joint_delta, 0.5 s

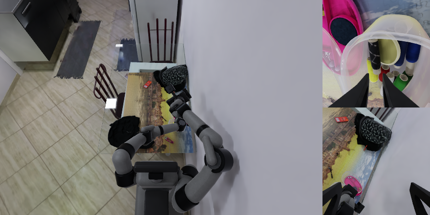R joints -143 38 -117 -100 119 27 15, 454 -112 484, 80 0 -60, 37 -79 49, 89. L joints -42 -21 -75 -53 -35 57 -61, 472 -145 46, 23 8 -97, -96 21 -21, 17. Camera -142 -22 1352, 51 1 -86, 2 -100 0

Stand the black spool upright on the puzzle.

L517482509535488487512501
